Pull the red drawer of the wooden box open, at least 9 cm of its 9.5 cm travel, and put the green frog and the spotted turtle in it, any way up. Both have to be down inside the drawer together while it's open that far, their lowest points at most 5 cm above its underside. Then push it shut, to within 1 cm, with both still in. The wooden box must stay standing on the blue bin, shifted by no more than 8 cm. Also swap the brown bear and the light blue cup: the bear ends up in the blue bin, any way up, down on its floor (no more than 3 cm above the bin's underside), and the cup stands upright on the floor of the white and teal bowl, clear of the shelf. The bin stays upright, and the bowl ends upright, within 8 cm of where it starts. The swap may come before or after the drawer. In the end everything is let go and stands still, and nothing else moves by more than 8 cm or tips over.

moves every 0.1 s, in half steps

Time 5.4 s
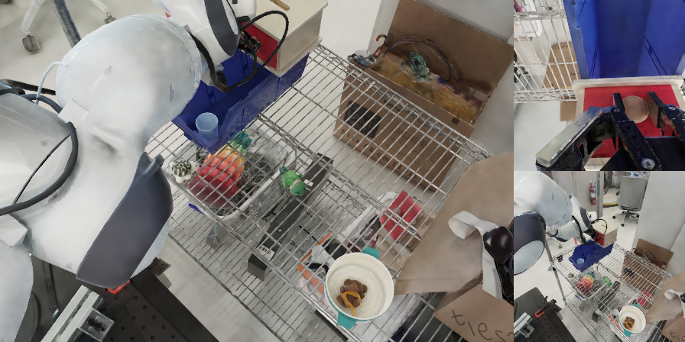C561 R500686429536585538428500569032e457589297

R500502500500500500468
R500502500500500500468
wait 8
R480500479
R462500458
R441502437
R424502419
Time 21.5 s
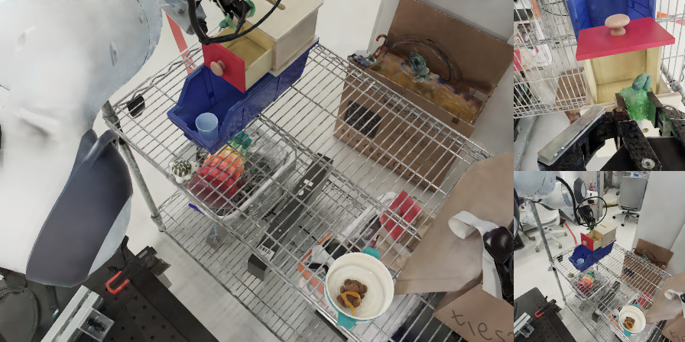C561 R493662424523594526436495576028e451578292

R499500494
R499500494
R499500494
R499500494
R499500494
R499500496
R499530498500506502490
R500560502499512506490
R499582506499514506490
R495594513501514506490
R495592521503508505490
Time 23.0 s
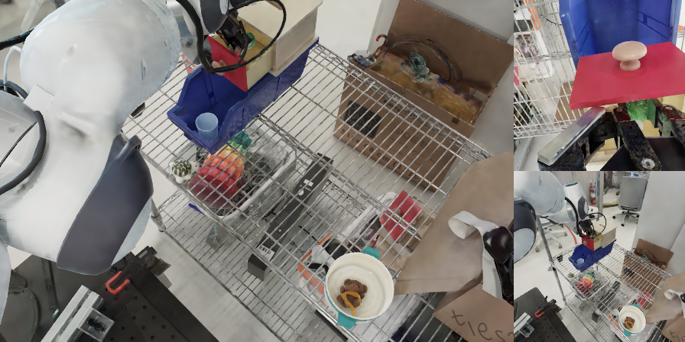C561 R493682424522595522435497576028e453587298

R525522551495470497490
R518520539494478499490
R510522527496488501490
R502524519497494503490
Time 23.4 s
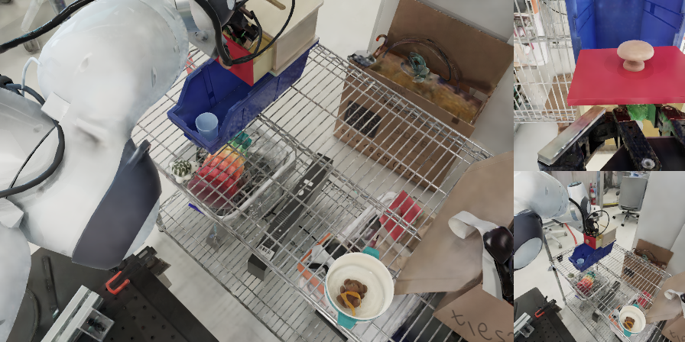C561 R496683428522595523427501568028e454592301

R501514515
R499506512
R498500510
R498500510500500502514
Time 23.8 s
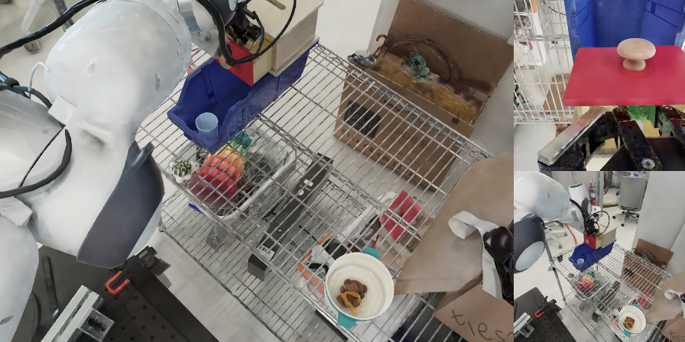C561 R496684429521595522426501567028e454594302

R497502505500500502514
R499504504500500502514
R500504500500500502507
hold
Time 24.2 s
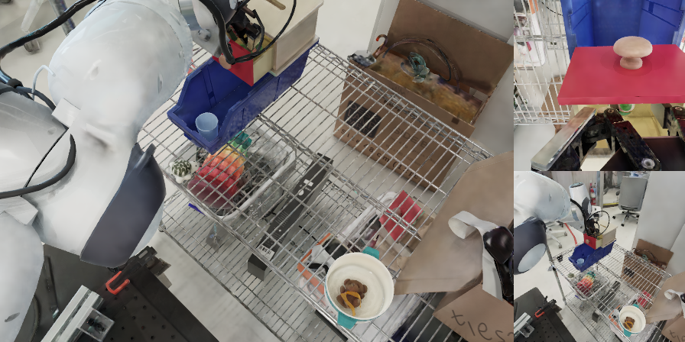C561 R496685430521595522426501567042e454596302

hold
hold
hold
hold
hold
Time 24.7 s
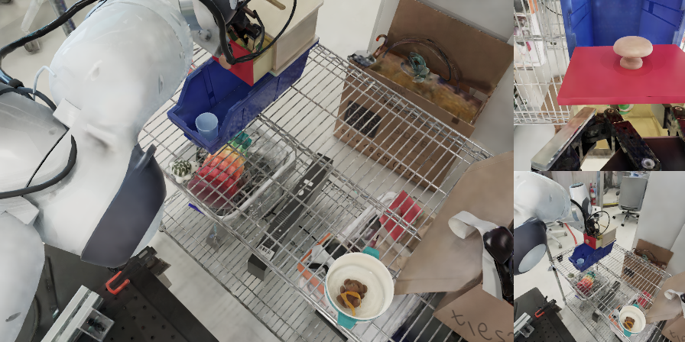C561 R496685430521595522426501567042e454596303

hold
hold
hold
hold
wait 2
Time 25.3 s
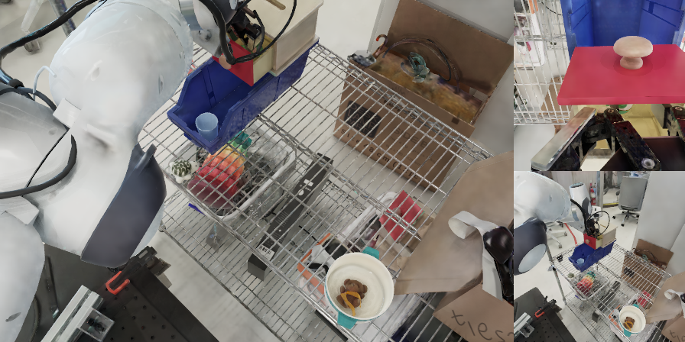C561 R496685430521595522426501567042e454596302

hold
hold
hold
hold
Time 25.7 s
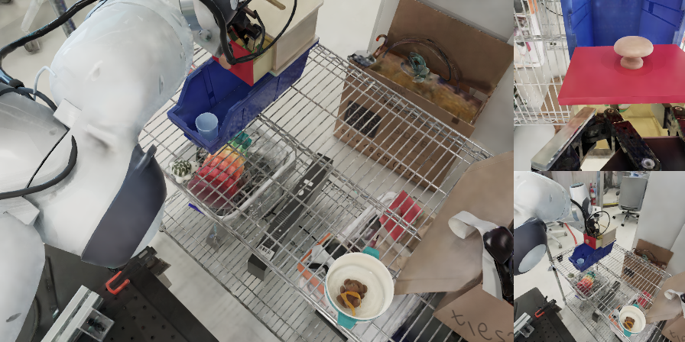C561 R496685430520595522426500567042e454596302

hold
hold
R496480489498502501500
R496460481495502505500
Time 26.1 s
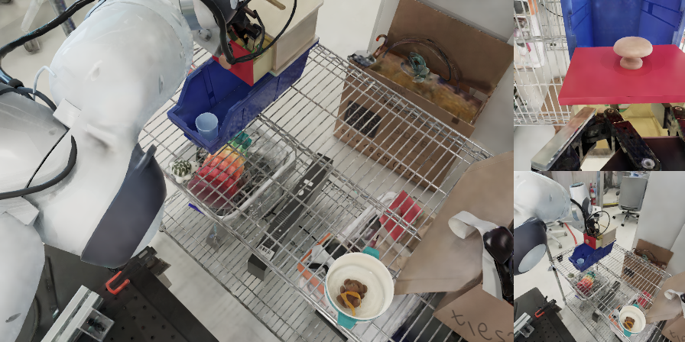C561 R496684430520596521426500567042e454595302

R490452471495502505500
R487450466495502505500
R480468463
R473488459
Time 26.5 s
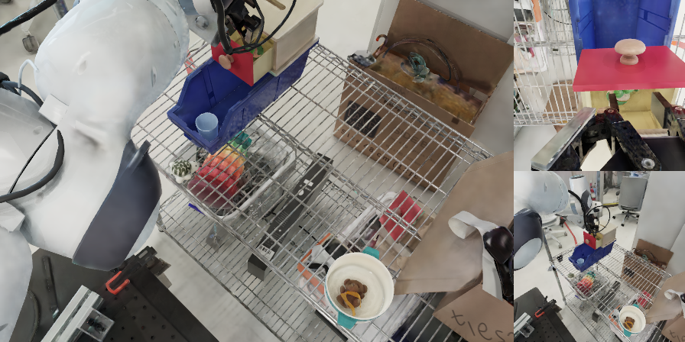C561 R495677427517597519427499568042e454590300

R470502460
R472506463
R475504467
R474502469
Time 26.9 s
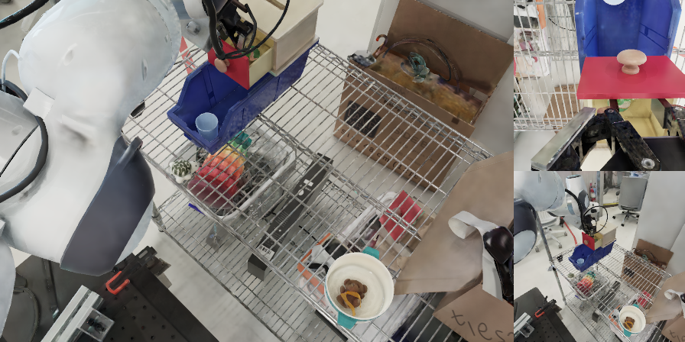C561 R491677422517597517425501567042e454585297

R479502475504504499500
R484502480504504499500
R491500488504504499500
R496500493504506499500
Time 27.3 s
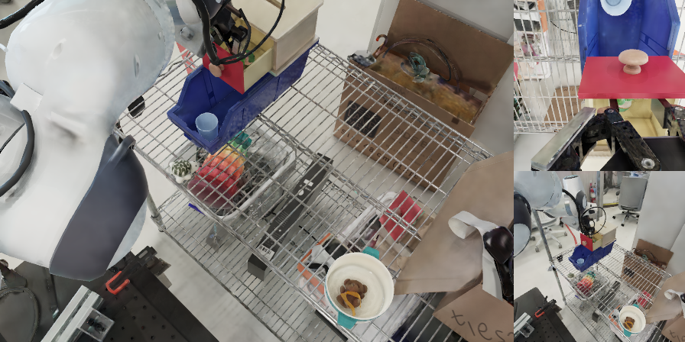C561 R489677419517597517425501566042e453582295

R497500497506506499500
R498500500506506499500
R498502501506506499500
hold
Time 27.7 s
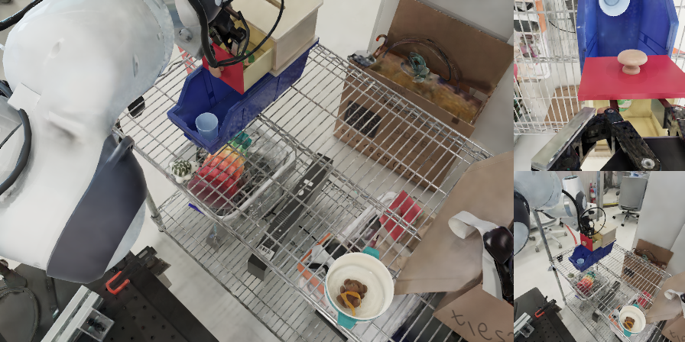C561 R489677419517597518426500568042e453581294

hold
hold
hold
hold
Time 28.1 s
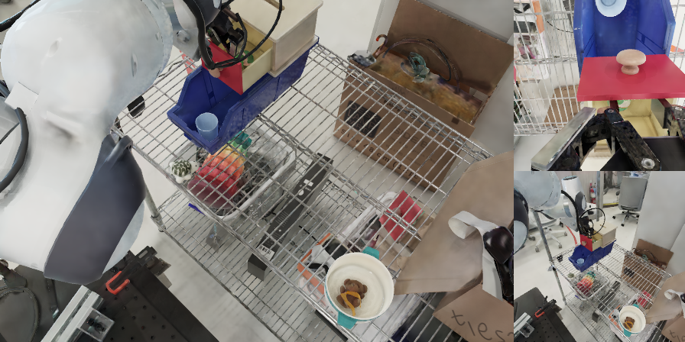C561 R488677419517597519427499568042e453581294

R504500499
R504500499
R517474514
R531448528
R525434524
R515432516496500501500
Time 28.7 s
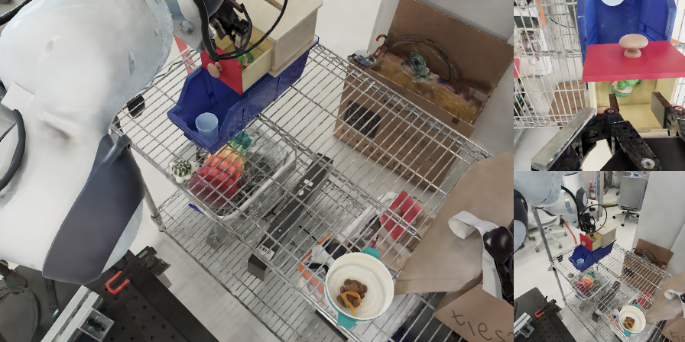C561 R491672420519596520428500570042e453580293

R480458481492502506500
R450482451491504512500
R423518417490510516500
R405546386487516520500
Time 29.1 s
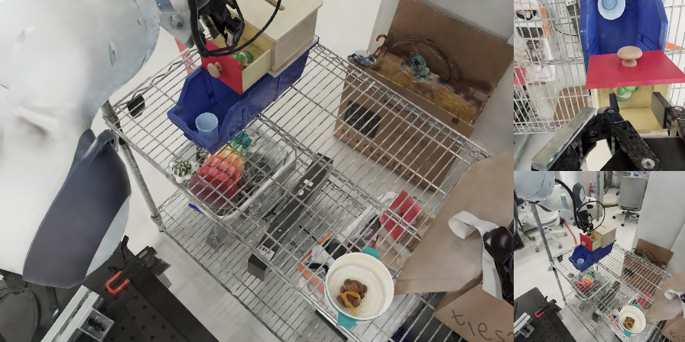C561 R488669417517597517430500571042e451577292

R405570371487520520536
R407584370488520518536
R414596375490520518533
R420602385490520516523
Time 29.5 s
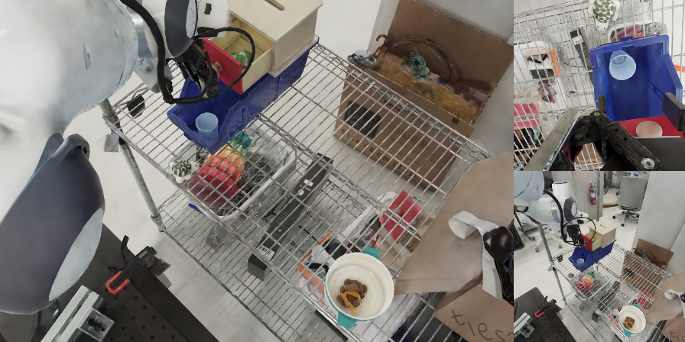C561 R474684396509599507438500579069e449569285

R429612397492520517513
R437618409493520515500
R451616429493518513500
R461612448495516511500
